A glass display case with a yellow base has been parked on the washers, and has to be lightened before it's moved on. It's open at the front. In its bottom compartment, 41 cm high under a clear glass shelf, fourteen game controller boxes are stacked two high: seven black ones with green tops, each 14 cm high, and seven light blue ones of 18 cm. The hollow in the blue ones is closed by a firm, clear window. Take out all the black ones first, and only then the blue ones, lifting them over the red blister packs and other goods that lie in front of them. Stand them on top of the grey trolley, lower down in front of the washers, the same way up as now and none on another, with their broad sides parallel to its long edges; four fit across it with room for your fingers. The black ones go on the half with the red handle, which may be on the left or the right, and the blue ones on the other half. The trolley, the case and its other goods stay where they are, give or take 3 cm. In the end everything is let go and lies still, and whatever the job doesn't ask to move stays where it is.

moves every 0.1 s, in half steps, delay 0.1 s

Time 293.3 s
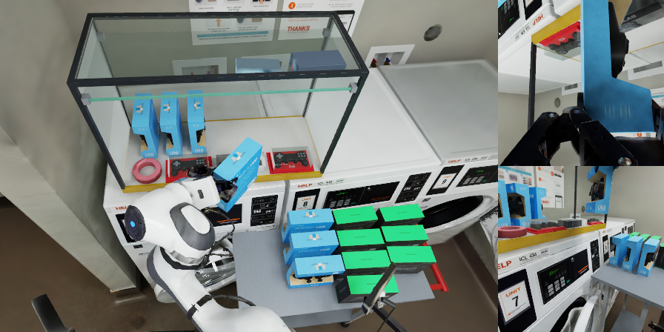C554 R494690374551552569420499560056e530683235

R513582479493540501490
R514590483494540503490
R513592484493540504490
R511600491492540503490e434472530
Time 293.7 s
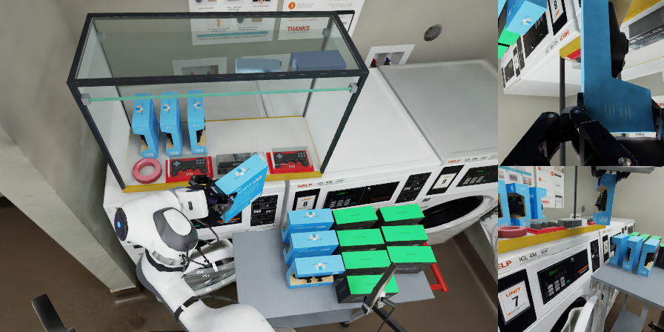C554 R495701370563551558433498574056e524681236

R510604496492538503490e427472537
R511608500492540503490
R510584501493532501490
R510584504492532500490
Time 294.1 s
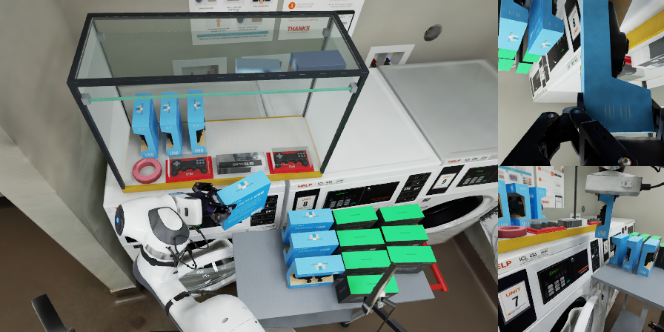C554 R496715369571552547446498584056e517678239

R511586506493532501490
R513598504492536503490
R513582507492530503490
R520584505493530501490
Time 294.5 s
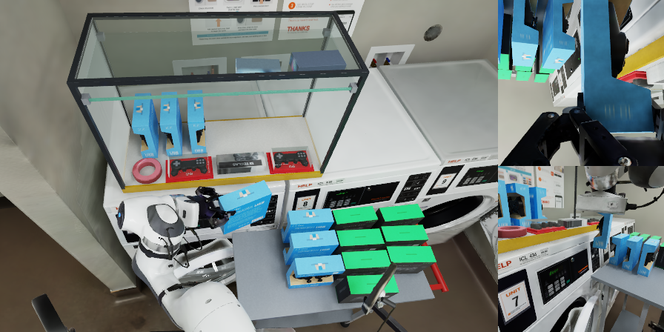C554 R497726370577552538457498590056e510676244

R523586505493532501490
R527594504494534503490
R524578504494528503490
R528580508493528501490
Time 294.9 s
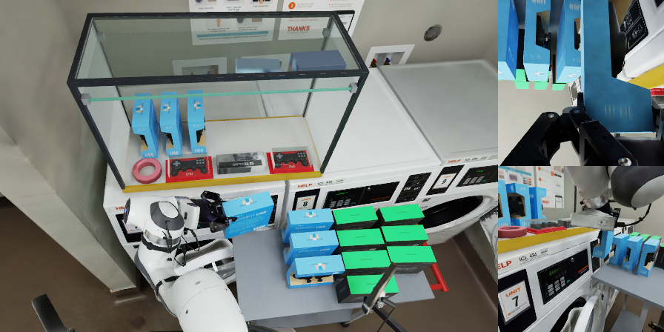C554 R500738370581551528468498595056e504674250

R534582508496528501490
R538584510496528501490
R544580512496526501490
R544574512496522501490
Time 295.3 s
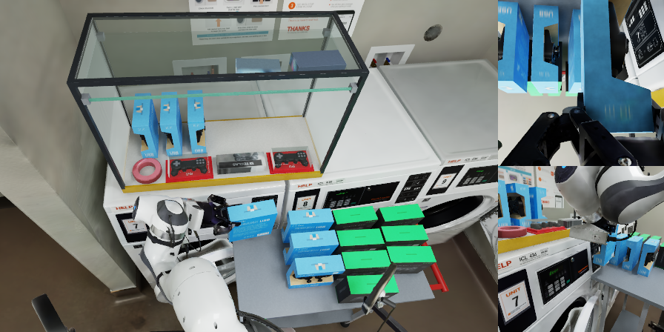C554 R504749371584551520477498597056e498674256

R540562511496520501490
R534550508494516503490
R530540507496514504490
R526532505496512504490
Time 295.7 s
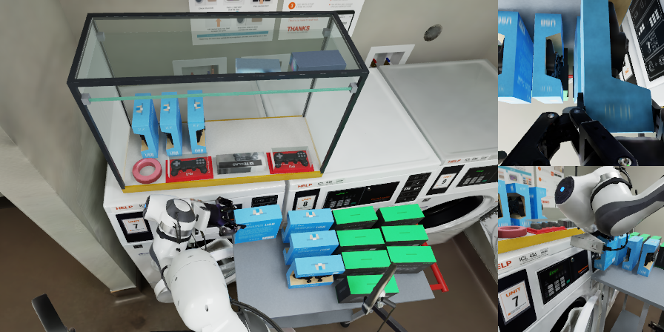C554 R510757373585550516483499598056e494675261

R523526505496512504490
R517520503497512503490
R517520503497512503490
R517520503497510503490
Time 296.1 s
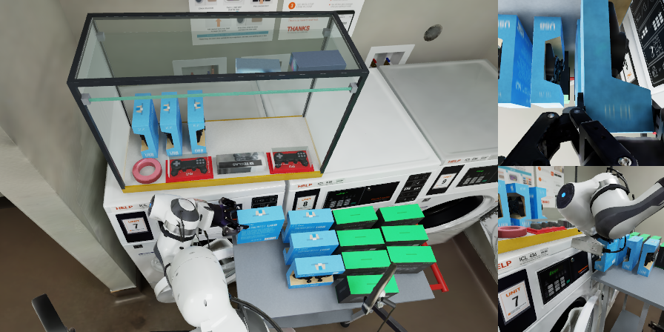C554 R512760374585550514484499599056e493675263

R518520504497510503490
R521522504497510503490
R520518503497510503490
R516514501497510503490
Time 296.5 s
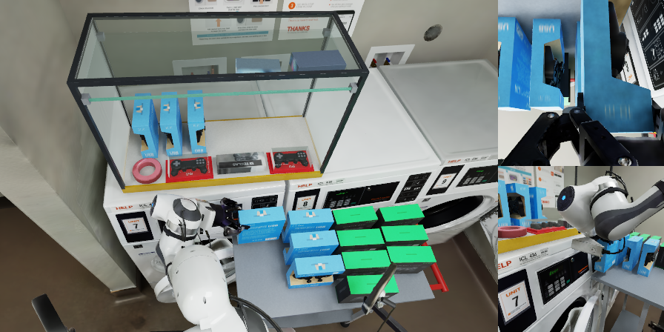C554 R513762375585550514485499599056e492675264

R513510501497508503490
R508508500497508503490
R508508500497508503490
R510506498497508503490
R508506500497508503490
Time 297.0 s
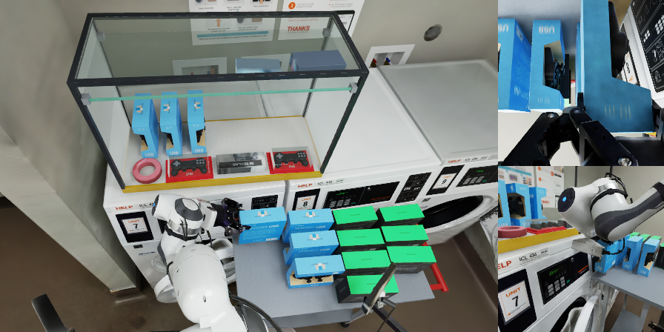C554 R514763375585551513486499599056e492675264

R503502503
R497500506
R493498504
R494498503
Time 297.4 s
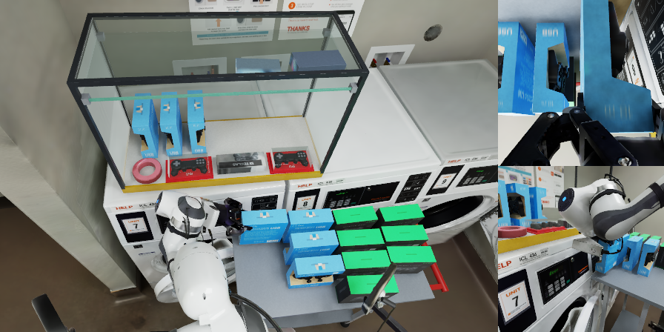C554 R516764375585552510489500599056e492676265

hold
R501496496
R504496496
R503496494
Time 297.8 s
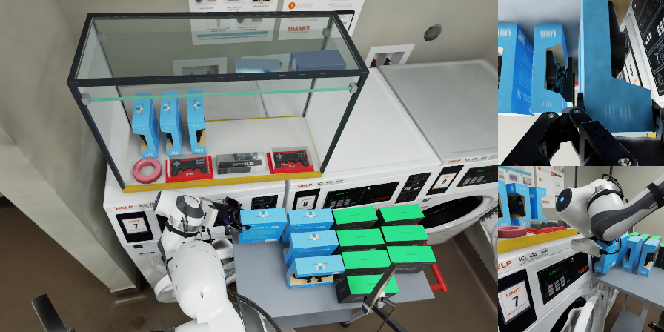C554 R515764376585552510489500599056e491676266

R503496494
R501496496
R500498497
hold
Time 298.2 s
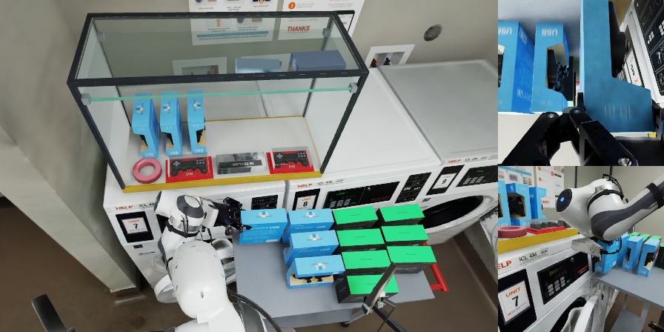C554 R515764375585552509489500599056e491676266

hold
R500506497
R501514496
R501516496
R501522496
R503526497
R503530497
R504534499
R503538500
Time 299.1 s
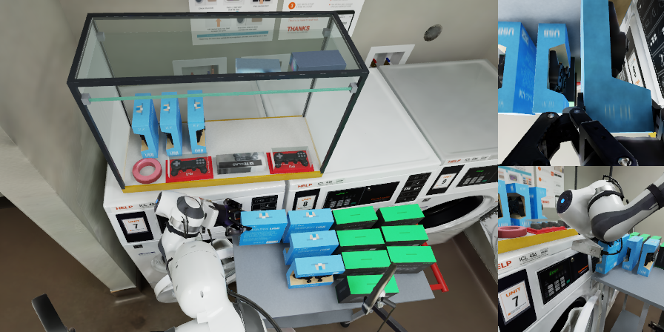C554 R515765374585552509489502599056e491676266

R501534501
R503528503
R501522504
R501520504
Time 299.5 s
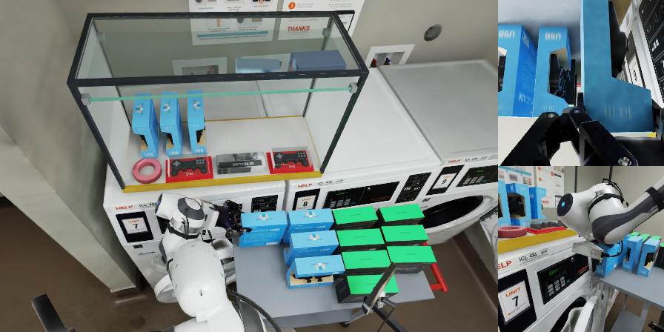C554 R515767374585552509488503599056e490676267

R501518504
R501518504
R501516501
R501512501
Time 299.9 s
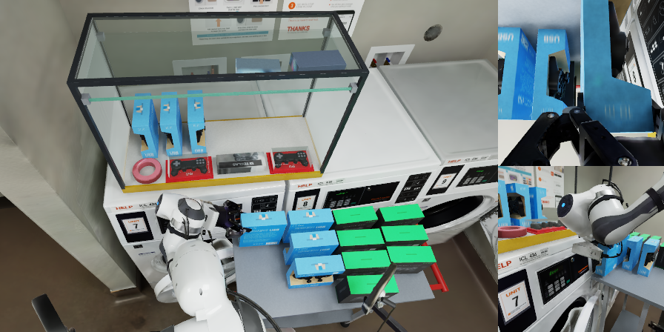C554 R515768374585552509488502599056e490676267

R501506501
R501504501
R501504501
R501502501
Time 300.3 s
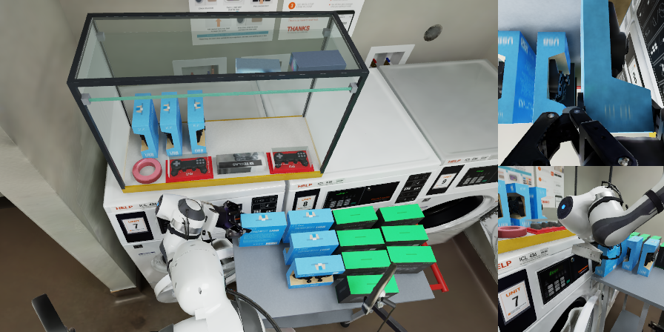C554 R515769374585552509489500599056e490676267

hold
hold
hold
hold
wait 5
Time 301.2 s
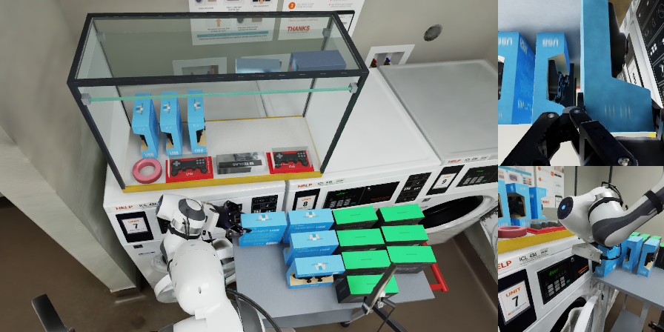C554 R515769375585552509489500599056e490676267

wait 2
R501500499501500499515
R501498499501500499515
R501498499500500500515
R500498500500500500512
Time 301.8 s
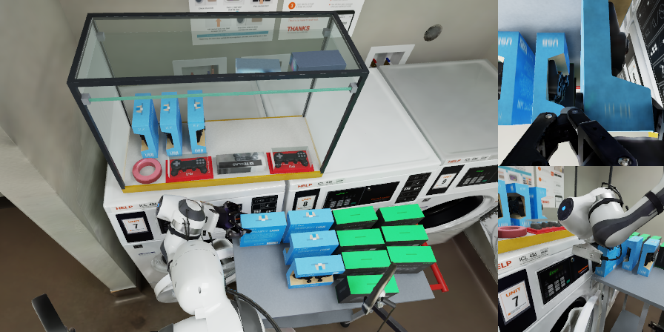C554 R516770374585552510489500599065e490676267

R499496501
R497496503
R497496503
R497496503
R496496501
R496496501
R499496501
R494492500
R490490499
R484488499
R482486496
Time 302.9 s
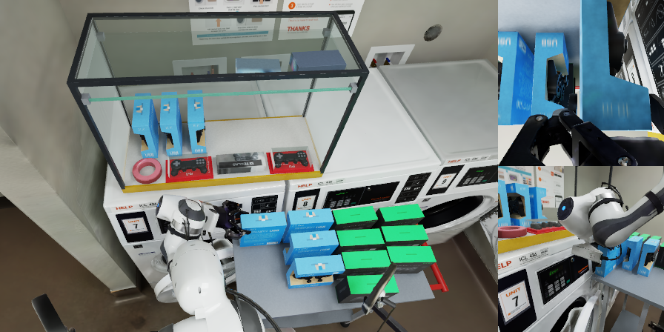C554 R515769375585552510488500599071e489676267

R480484492
R480484489
R479484487
R477484486
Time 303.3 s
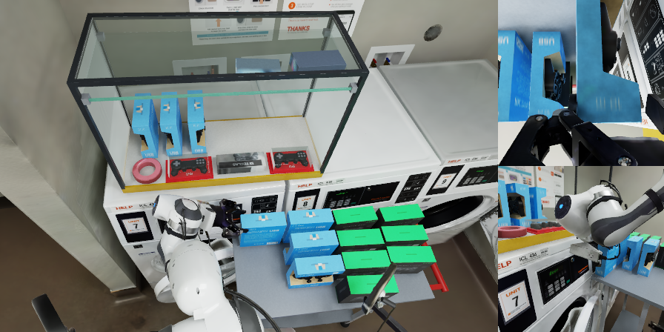C554 R513768376585551512487499599071e489676267

R476484485
R474484483
R469482480497504503500
R464482479496506504500
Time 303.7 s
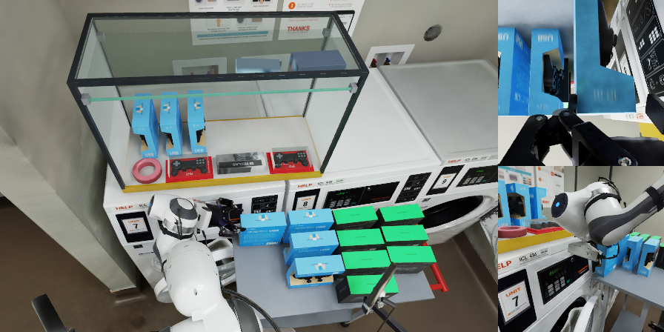C554 R510765376586550513486499599071e488676267

R455474475496504504500
R447468474496504504500
R436446462496498501500
R429428450496492499500
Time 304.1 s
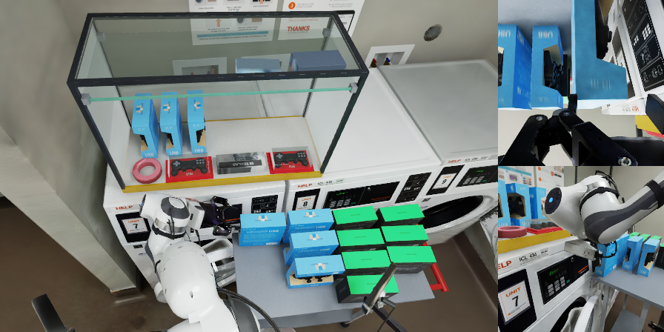C554 R504761376587548514485498599071e488676266

R427404431496480499500
R433384420494470497500
R448370413496458499500
R462366407496452499500
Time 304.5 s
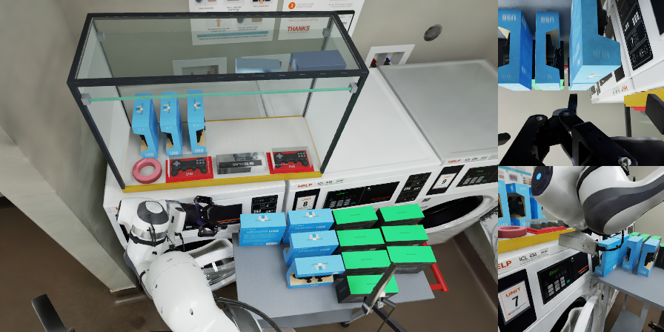C554 R492747370587545522477498597071e492675259

R481372411496446501500
R491380418494442503500
R501394436492440503500
R507404453492440503500
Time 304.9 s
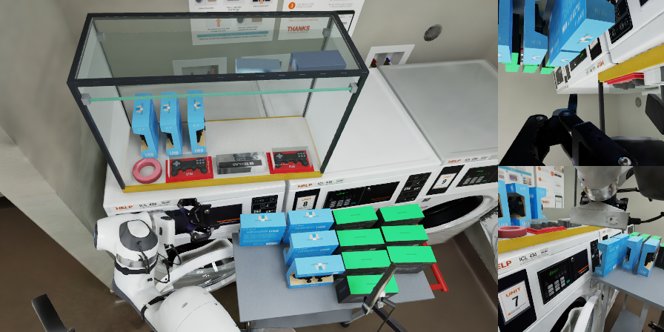C554 R485726360579544543453498588071e510676244

R510420479492440503500
R510430498492440503500
R509444523492438503500e624570465
R509454540492438503500e614568483
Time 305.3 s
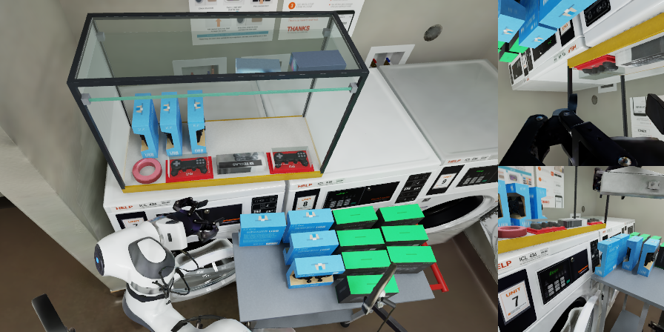C554 R486710358564546562431499572071e528683233

R505466558490438504500
R499474569489440503500
R495486551492454500500
R488490558493458501500
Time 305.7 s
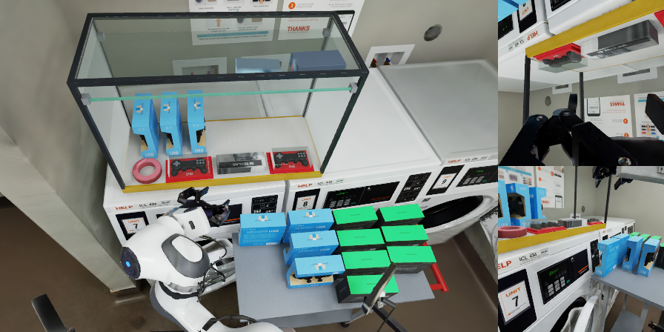C554 R487703368543548576413499550071e540690232

R479488567494460500500
R478488571494460500500
R477488581494462500500
R473490585496462499500
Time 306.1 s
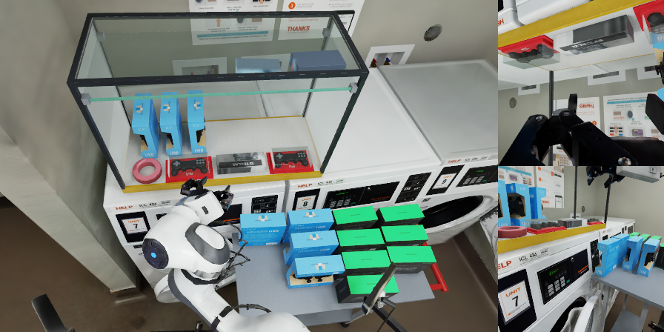C554 R486701377528550582406499533071e545693236

R468490592496462499500
R472492574496470496500
R468492575496474496500
R461488582497476494500
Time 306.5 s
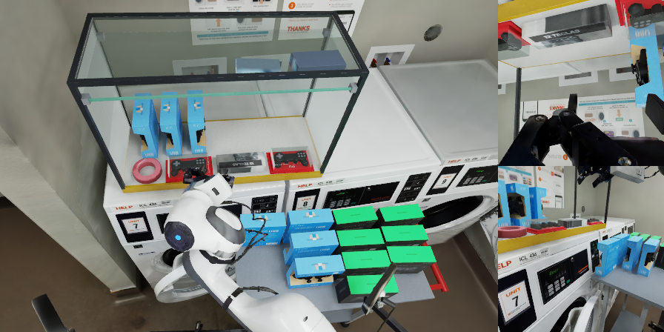C554 R483700389513551585401498517071e548694244

R456488594499474496500
R463490581499480496500
R461488582499480496500e462474564
R456486582500480494500
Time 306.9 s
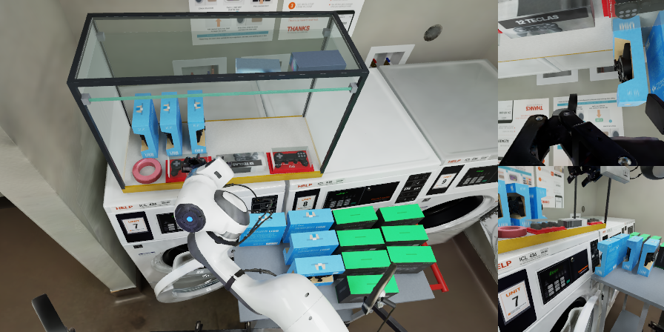C554 R478700400503551586400497506071e547693253

R451484590499480493500
R458490574496484496500
R454492575496486496500
R451492578496486499500
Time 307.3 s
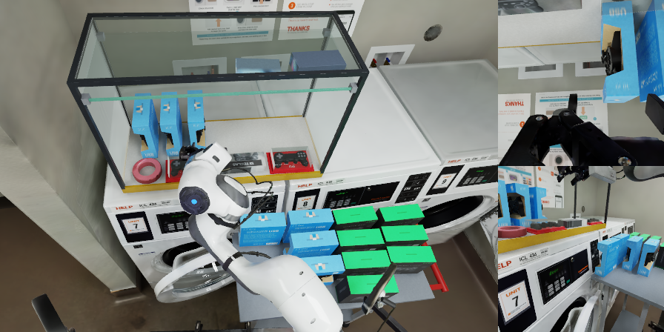C554 R473698411497550586400499497071e543691261

R451494581496484499500
R461494565496488499500
R467496560497490497500
R472498551497492497500
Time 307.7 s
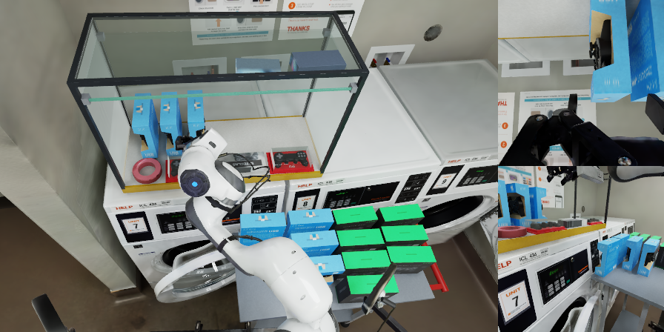C554 R468698421492551586400499491071e539691271

R475502545497494500500
R478502540497494500500
R482500530497494500500
R485500524
